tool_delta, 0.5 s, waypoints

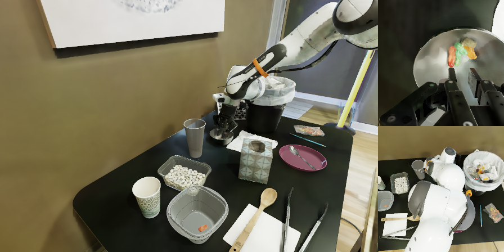R 147 504 847, -23 97 -8, 75 13 -65, 23. Camera 562, -2 47 88, 100 4 0

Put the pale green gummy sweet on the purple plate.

R505496540501501507501
